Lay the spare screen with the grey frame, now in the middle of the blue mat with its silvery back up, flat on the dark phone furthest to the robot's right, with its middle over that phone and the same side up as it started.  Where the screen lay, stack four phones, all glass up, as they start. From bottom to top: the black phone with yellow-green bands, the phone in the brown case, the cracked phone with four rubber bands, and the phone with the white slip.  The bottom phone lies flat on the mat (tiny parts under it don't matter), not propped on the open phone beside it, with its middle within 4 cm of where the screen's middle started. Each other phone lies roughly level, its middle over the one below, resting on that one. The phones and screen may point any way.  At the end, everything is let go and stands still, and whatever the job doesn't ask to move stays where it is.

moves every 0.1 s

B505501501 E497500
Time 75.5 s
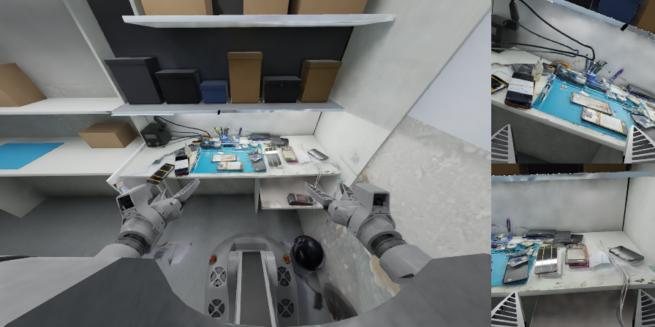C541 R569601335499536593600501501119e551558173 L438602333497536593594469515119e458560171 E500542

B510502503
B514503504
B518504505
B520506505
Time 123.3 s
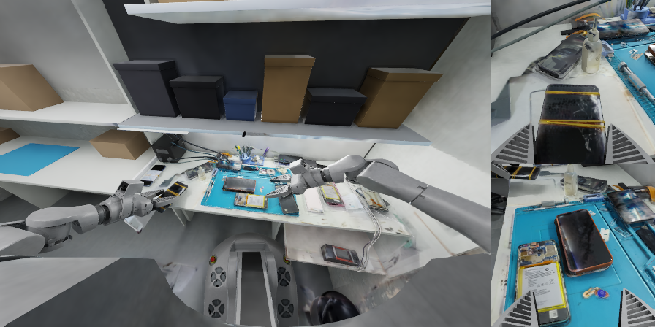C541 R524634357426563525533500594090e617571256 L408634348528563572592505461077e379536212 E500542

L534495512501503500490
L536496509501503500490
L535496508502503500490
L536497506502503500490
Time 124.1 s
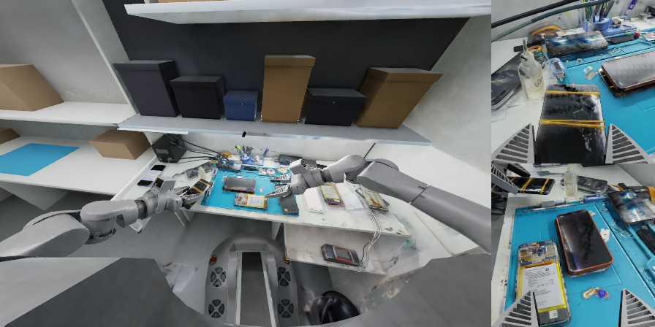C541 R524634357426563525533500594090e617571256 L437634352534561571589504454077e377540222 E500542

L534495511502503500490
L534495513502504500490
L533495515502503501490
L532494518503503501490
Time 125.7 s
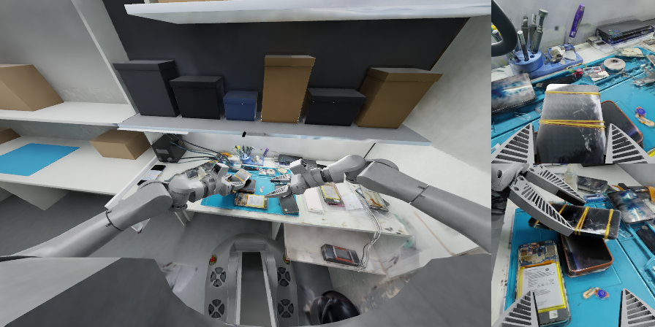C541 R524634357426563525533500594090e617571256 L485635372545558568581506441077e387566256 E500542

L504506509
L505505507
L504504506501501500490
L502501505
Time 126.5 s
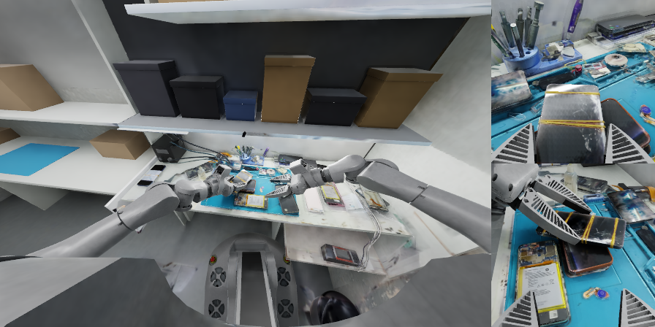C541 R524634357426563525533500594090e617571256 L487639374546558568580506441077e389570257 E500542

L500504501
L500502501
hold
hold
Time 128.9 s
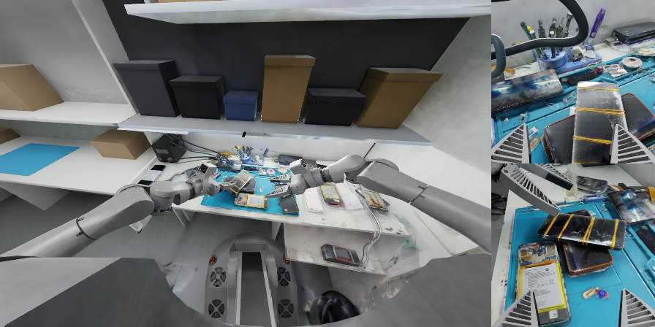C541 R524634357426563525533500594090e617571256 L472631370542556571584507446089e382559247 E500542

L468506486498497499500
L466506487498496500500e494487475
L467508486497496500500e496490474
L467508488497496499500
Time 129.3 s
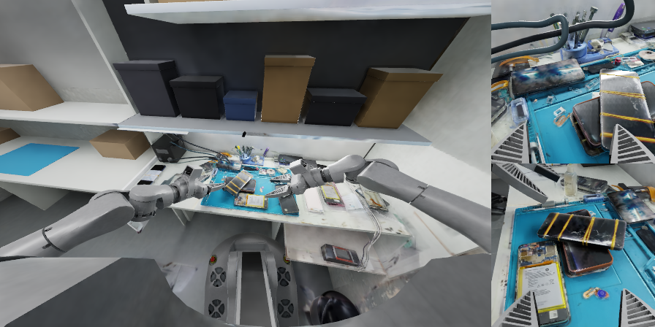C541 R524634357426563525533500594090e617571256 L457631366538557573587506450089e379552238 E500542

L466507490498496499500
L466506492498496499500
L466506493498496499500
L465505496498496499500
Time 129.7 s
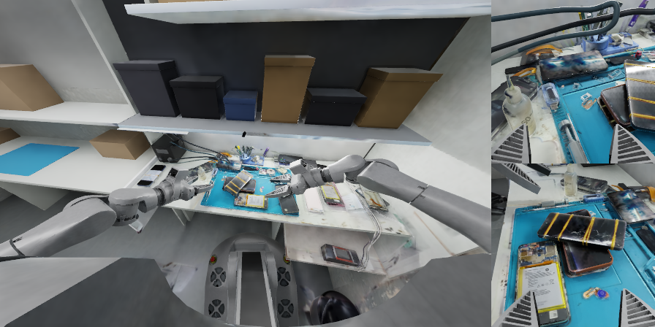C541 R524634357426563525533500594090e617571256 L442631365534558574589505455089e378548230 E500542

L465505498498496499500
L465504501498495499500
L465502502499495499500
L466501503499496499500
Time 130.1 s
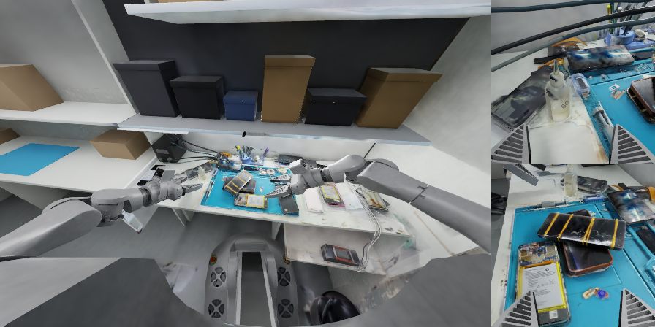C541 R524634357426563525533500594090e617571256 L428632365530559575592504460089e378546226 E500542

L465502504499496499500
L465501505499495499505e502504494
L465501506499495499505e502505495
L464500507499495500500
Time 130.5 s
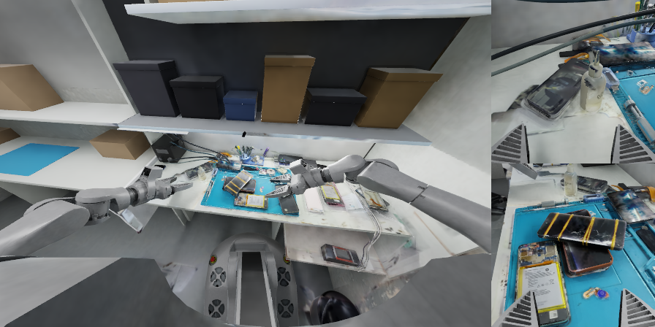C541 R524634357426563525533500594090e617571256 L414633367526559576594502466093e378547224 E500542

L463499509499496500500
L464499509499496500500
L464498510500496499500
L466498509500496499500
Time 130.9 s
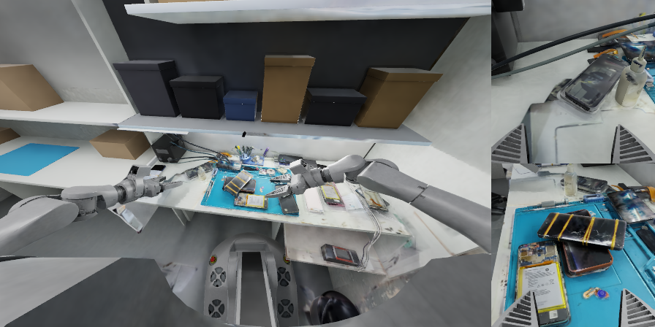C541 R524634357426563525533500594090e617571256 L401633369523561576595502470093e378546225 E500542

L465497510500495499500
L466496511500495499500
L465496512500496499500
L465496512500496499500
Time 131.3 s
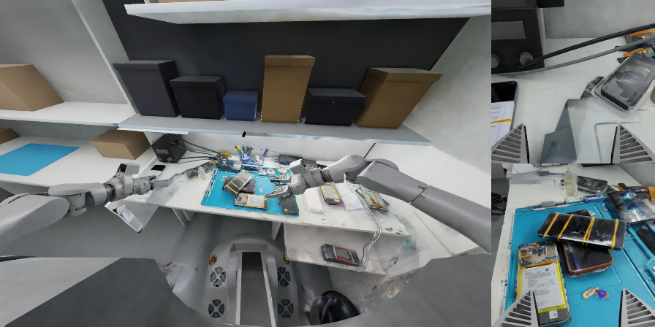C541 R524634357426563525533500594090e617571256 L385634372518561577597501477093e377546228 E500542

L466496512500496499500e500503509
L466496511500496499500e500504509
L464496511500495500500
L467497510500496500500
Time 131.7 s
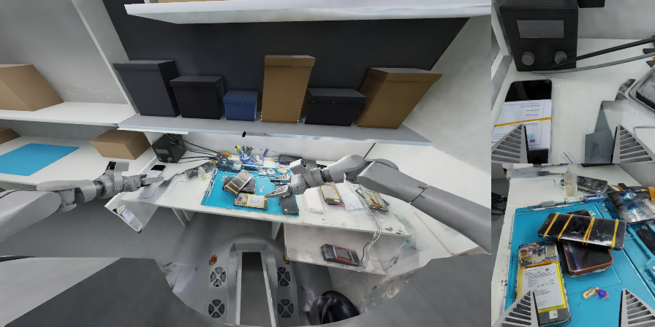C541 R524634357426563525533500594090e617571256 L373634375514562577598500482093e377547232 E500542

L472497509500497500500
L477495509501497500500
L487495507
L490496506
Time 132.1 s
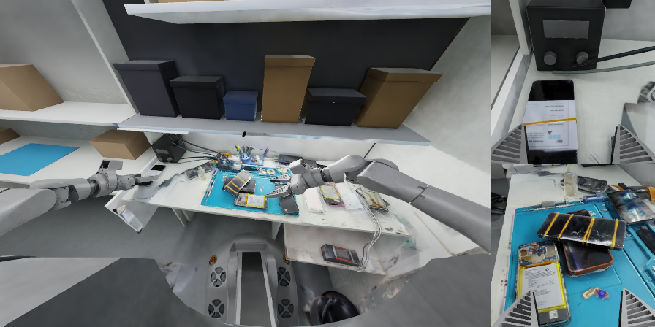C541 R524634357426563525533500594090e617571256 L364634377512562578599500485093e377546235 E500542

L489497505500499500500
L487495505
L491496504
L493497504500499500500
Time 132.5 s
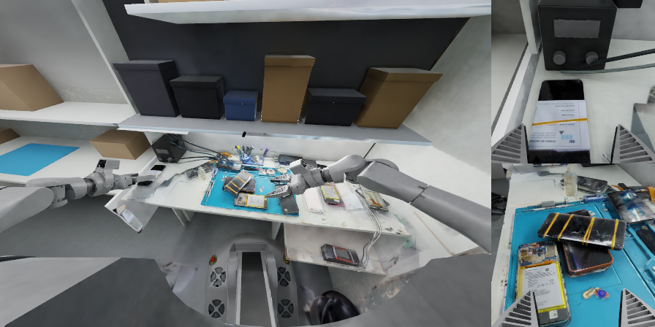C541 R524634357426563525533500594090e617571256 L360634378511562578599500486093e377546237 E500542

L493496504
L493497504
L494498503501499500500
L494496504
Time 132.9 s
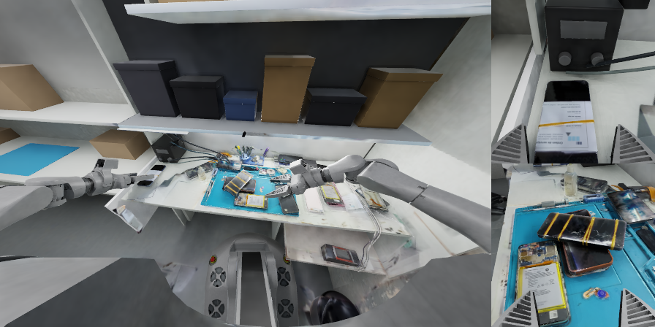C541 R524634357426563525533500594090e617571256 L358634378510562578599500487093e377546238 E500542

L495497503
L498498502
L500497502
L500497502
L500498502
L500498502
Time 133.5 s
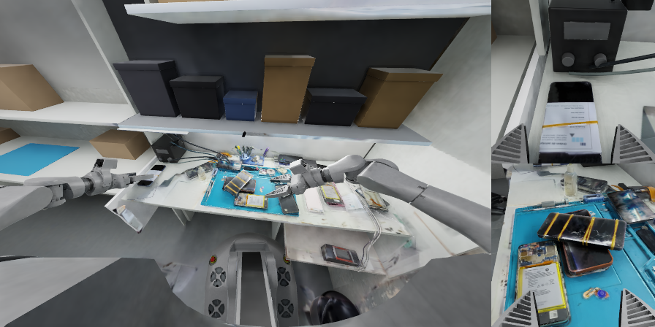C541 R524634357426563525533500594090e617571256 L357633379510562578599500488093e377546238 E500542

L500498502
hold
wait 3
L501506513
L503511527
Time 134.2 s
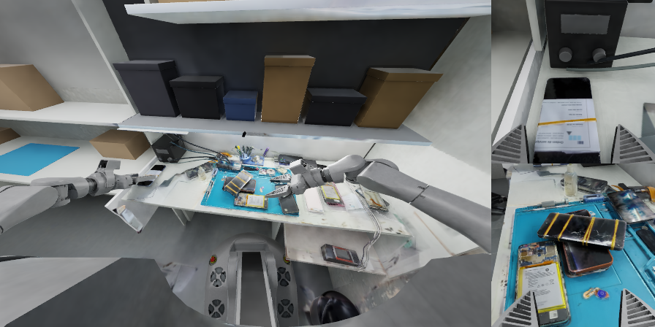C541 R524634357426563525533500594090e617571256 L359638381510563577599499487093e377547241 E500542

L501505533502498500500
L500501531503498500500
L500509519
L499510513
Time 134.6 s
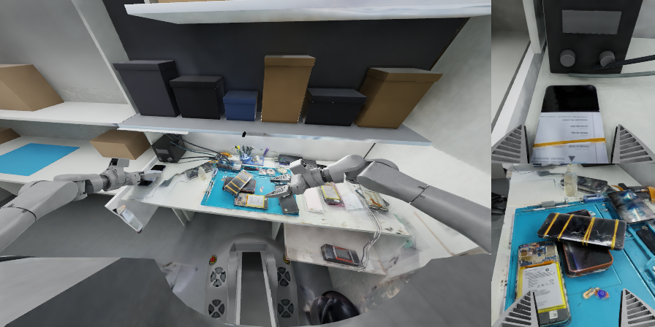C541 R524634357426563525533500594090e617571256 L359642389509562578599500489093e379551250 E500542

L500506507
L501501503
L501499501501500500470
L501501500500500500470
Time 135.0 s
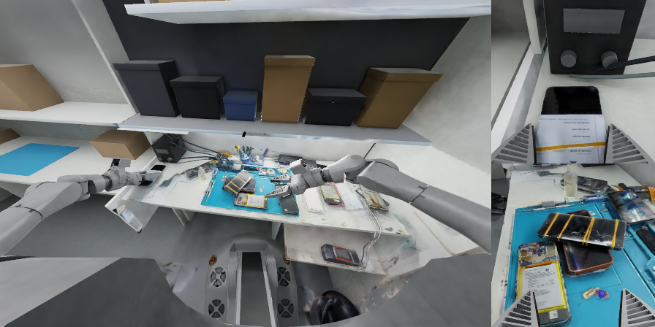C541 R524634357426563525533500594090e617571256 L358643391509561579599500489077e379553251 E500542

L501501499500500499486
L501501499500500499489
L501501499500500500489
L501501500500500500489
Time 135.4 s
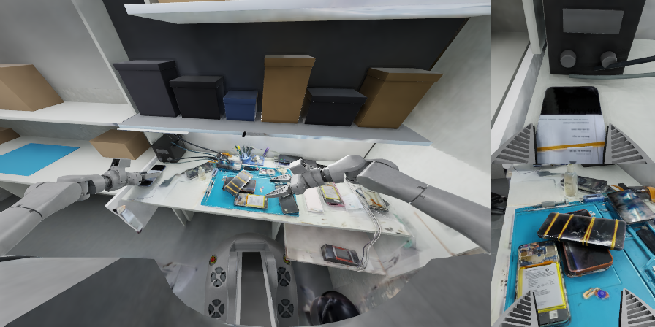C541 R524634357426563525533500594090e617571256 L359642391509561579599500489075e379553251 E500542

L501494500
L500487500
L499476500
L499470500
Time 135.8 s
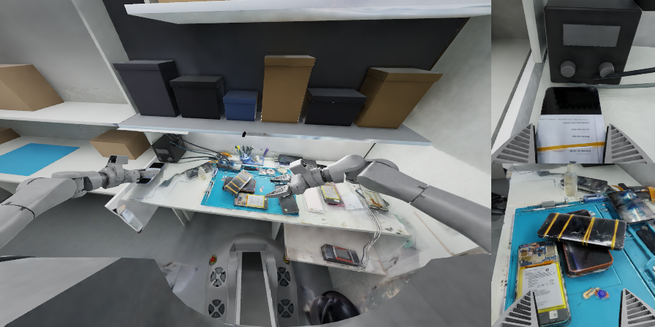C541 R524634357426563525533500594090e617571256 L359636391509561579599500489075e378550250 E500542

L500481499
L501495499
hold
L500497501
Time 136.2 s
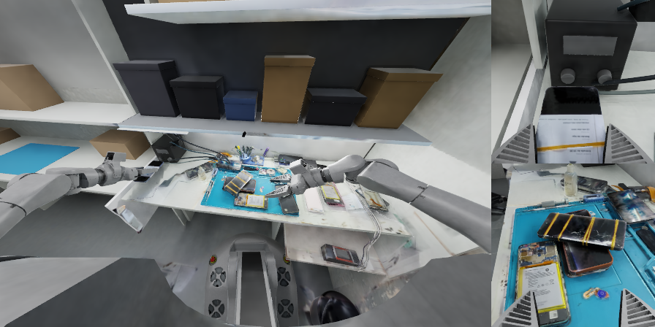C541 R524634357426563525533500594090e617571256 L359634390509561578599500489075e378548248 E500542

L500497501
L500497501
L500498501
hold
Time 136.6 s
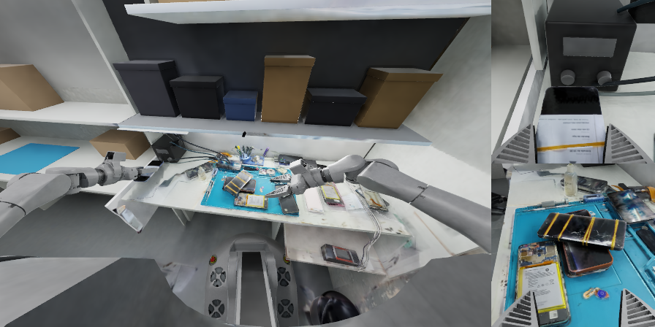C541 R524634357426563525533500594090e617571256 L359633391509561579599500489075e377548248 E500542

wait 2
L511499492500502500490
L523498484500503500490
L531504477500504500490
L532508474499504500490
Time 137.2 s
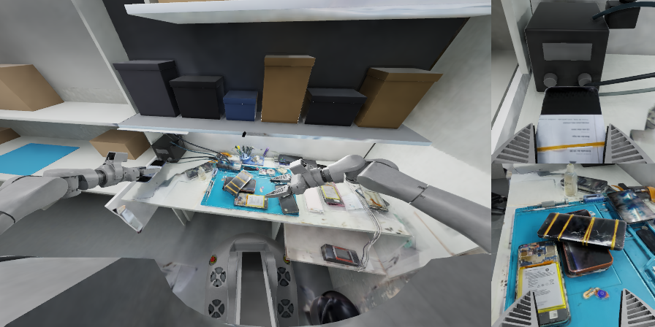C541 R524634357426563525533500594090e617571256 L367630386512560579599501485075e377547241 E500542

L532508474499504500490
L532506474499504500490
L532507474499504500490
L531507474500504500490
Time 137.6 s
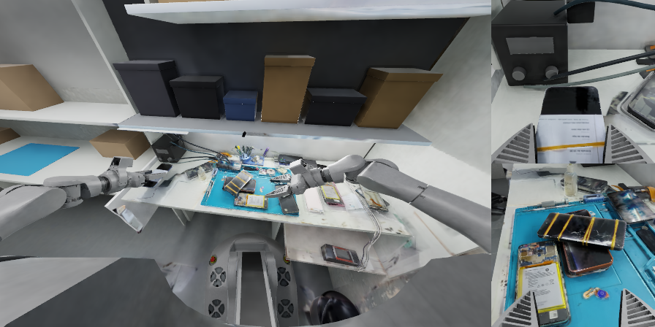C541 R524634357426563525533500594090e617571256 L378630379515559579598501480075e377547233 E500542

L530506475500504500490
L529504476500504500490
L529502477500504500490
L529502477500504501490
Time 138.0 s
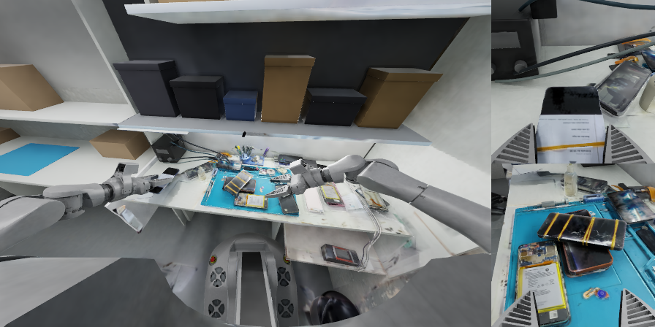C541 R524634357426563525533500594090e617571256 L392630369520559578597501474075e379547223 E500542

L529502477500503501490e506505478
L529502477500503500490e507505478
L529502477500503500490
L528502478501504501490
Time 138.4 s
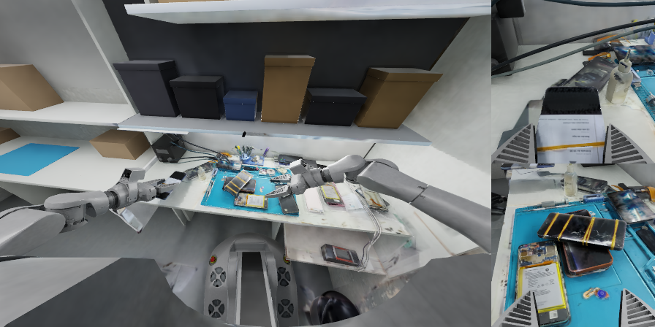C541 R524634357426563525533500594090e617571256 L402630362523559578596501470075e380548216 E500542

L529501479501504501490
L529500481501504501490
L531499484501504500490
L532500486501504500490
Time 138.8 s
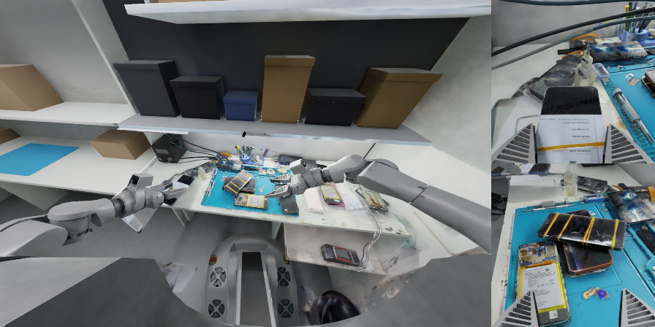C541 R524634357426563525533500594090e617571256 L416630355528558577593502464075e382547210 E500542

L533500488501503501490
L533499490501503501490
L534500492501504501490
L534501494501504501490
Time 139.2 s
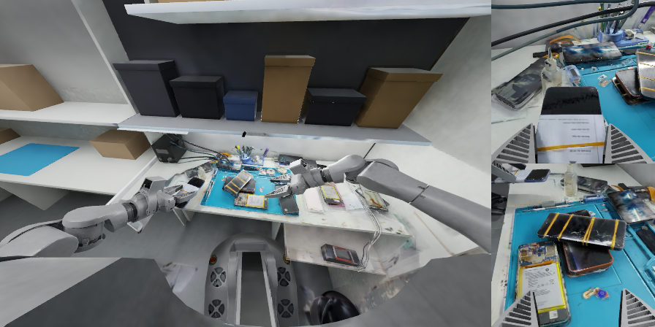C541 R524634357426563525533500594090e617571256 L428630351531557576592503461075e383547209 E500542

L534500497501504501490
L534499501501504501490
L534497505501504501490e501513512
L534496509502504501490e501515515
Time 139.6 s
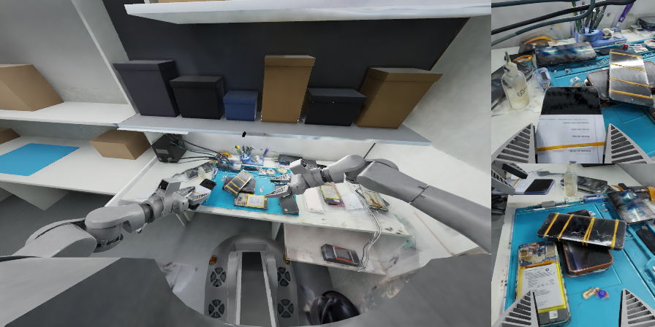C541 R524634357426563525533500594090e617571256 L445631350535558574589503455075e382551214 E500542

L532495514502504501490
L531496516502504501490
L531495519503504501490
L531494522503504500490
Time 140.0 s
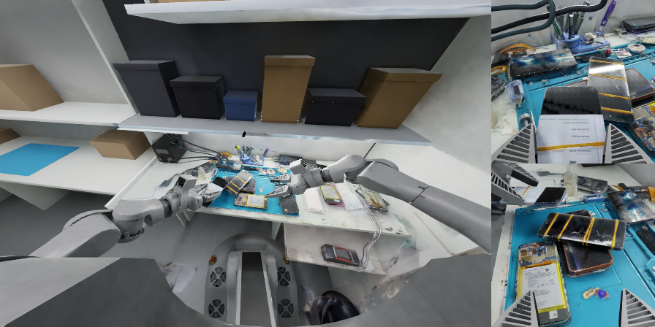C541 R524634357426563525533500594090e617571256 L458631355539557572587504450075e382556223 E500542

L528494524502504501490
L527494525502504501490
L527493526503503501490
L527493526503503500490e509521529
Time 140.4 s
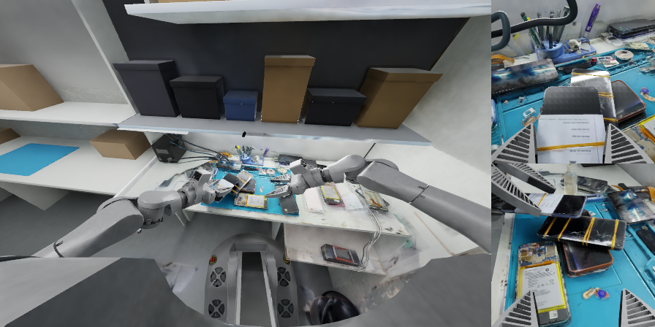C541 R524634357426563525533500594090e617571256 L471632362543557570584504445075e384563236 E500542

L527493527503503500490
L528493526502503500490
L526492525502503501490
L521492524503502501490
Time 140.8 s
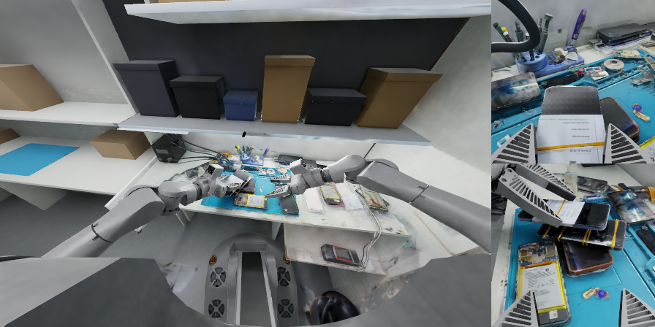C541 R524634357426563525533500594090e617571256 L482632369546556568581505441075e388570246 E500542

L516493520503502500490
L511500515
L508506510
L507506507
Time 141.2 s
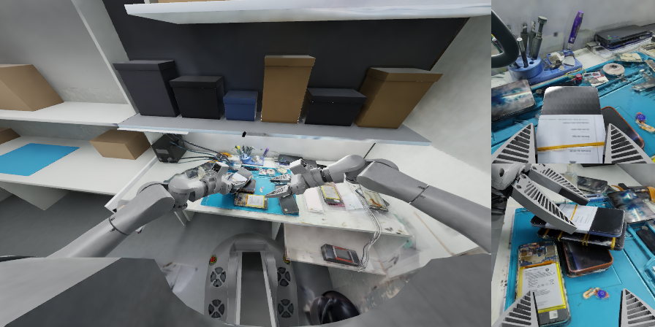C541 R524634357426563525533500594090e617571256 L486633373547556569580506440075e390572251 E500542

L506503506501501500490
L505502506
L503500505
L502501504
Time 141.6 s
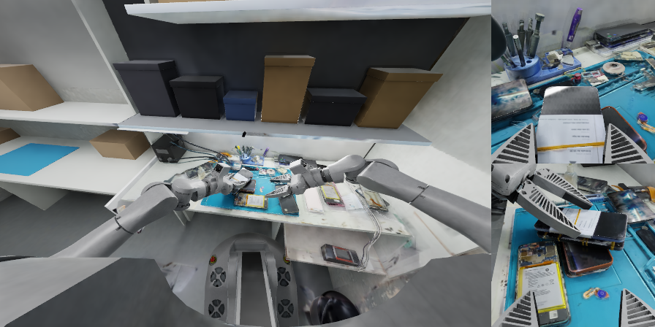C541 R524634357426563525533500594090e617571256 L487635374547556568580506440075e391573253 E500542

L502503502
L501504502
L501504502
L501504501
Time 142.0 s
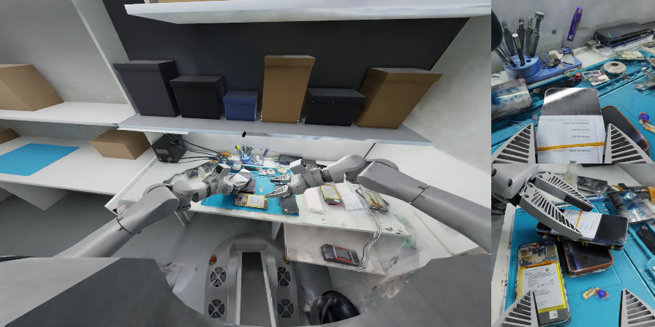C541 R524634357426563525533500594090e617571256 L487636375548555569580506440074e392574253 E500542

L501503500
L501502500
L501502500
L501502499
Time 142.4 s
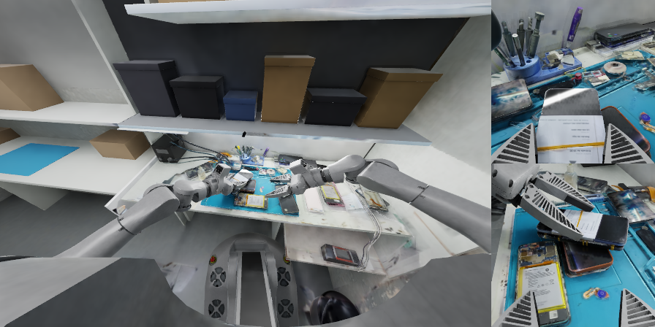C541 R524634357426563525533500594090e617571256 L488636375548555569580506440074e392574253 E500542

L500502499
hold
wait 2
L500502499500501500514
L500501499500500500514
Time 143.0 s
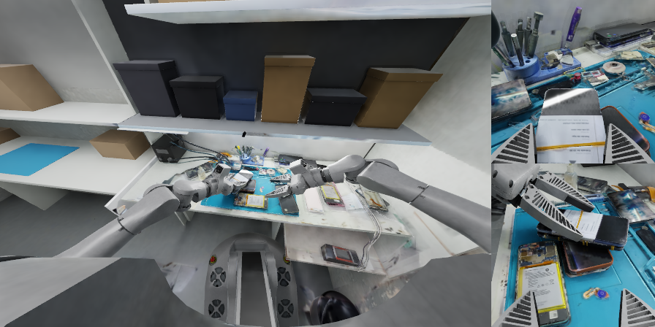C541 R524634357426563525533500594090e617571256 L488637375548555569579506440080e392574253 E500542

L500501500500500501511
hold
L500498502
L500498502
L500498501
L496486495
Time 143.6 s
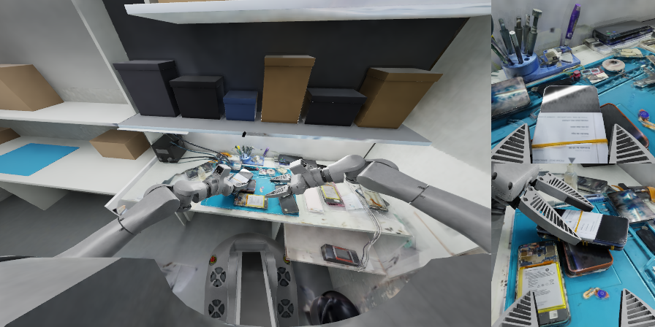C541 R524634357426563525533500594090e617571256 L487636375548555569579507440086e391573252 E500542

L491475488
L489480476
L487488469
L488496467
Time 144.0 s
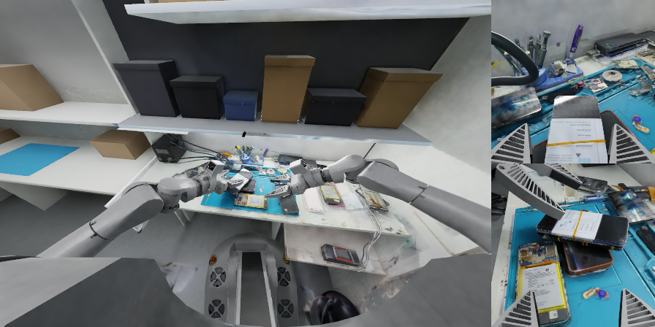C541 R524634357426563525533500594090e617571256 L482626368547554570580508440086e387568246 E500542

L491501469
L493501474
L497502483
L498503485
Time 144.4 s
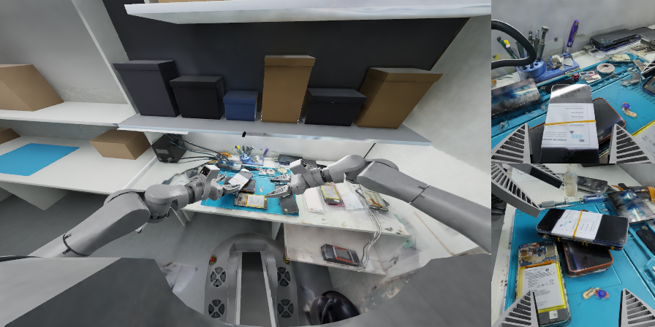C541 R524634357426563525533500594090e617571256 L479625361547555569580508440086e384563238 E500542

L497500487
L498501486
L500501487
L501501488e500498489
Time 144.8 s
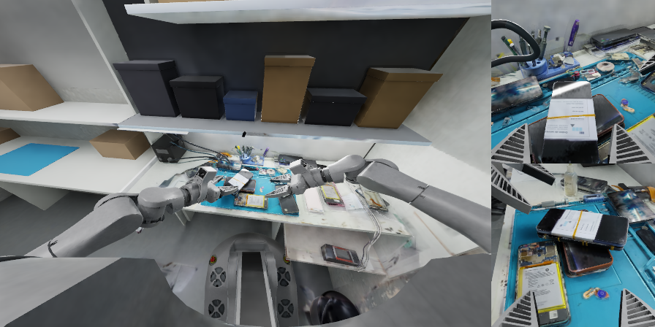C541 R524634357426563525533500594090e617571256 L477624358547555570580508440086e383561235 E500542

L501501489e500499490
L499502491
L499502492
L500500492
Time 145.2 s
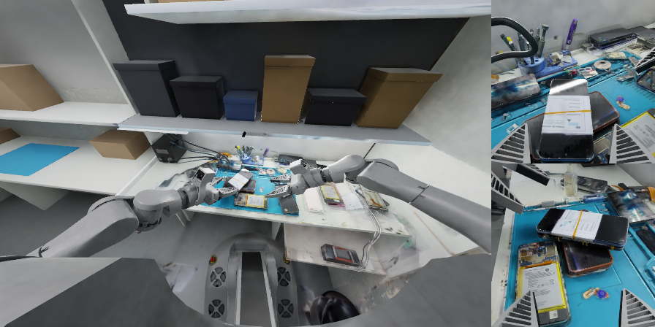C541 R524634357426563525533500594090e617571256 L476624355547555569580507440086e383560232 E500542

L501500494
L501501496
L501501498
L501501498
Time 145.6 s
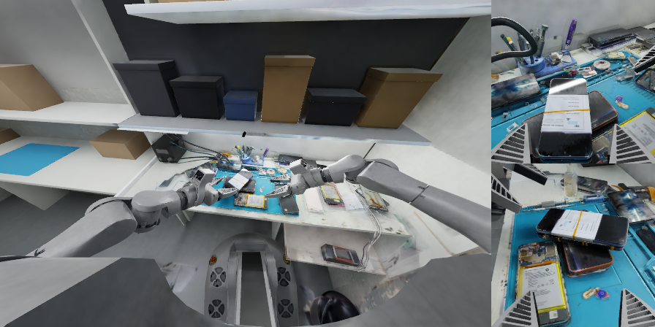C541 R524634357426563525533500594090e617571256 L476624354547555569580507440086e382560231 E500542

L502501498
L501501498
hold
hold
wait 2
